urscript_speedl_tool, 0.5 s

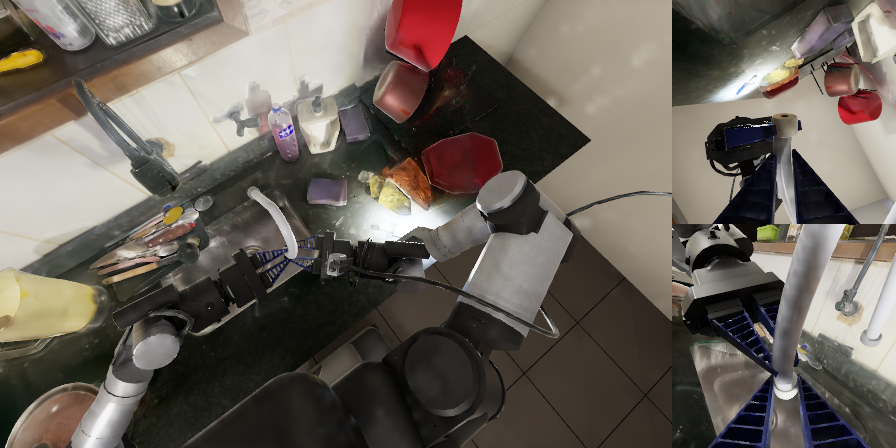R -115 623 133, -100 -5 6, 8 -34 94, 25. L -113 600 122, 75 32 58, -41 -46 79, 17. Camera 754, 0 95 31, 100 0 0

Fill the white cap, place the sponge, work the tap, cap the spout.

speedl(in_tool([-0.001, -0.001, 0.003, 0.00, 0.02, 0.01]), a=5) # right
rq_move(157) # right
speedl(in_tool([0.005, 0.000, -0.001, 0.00, 0.01, 0.00]), a=5) # left
rq_move(255) # left
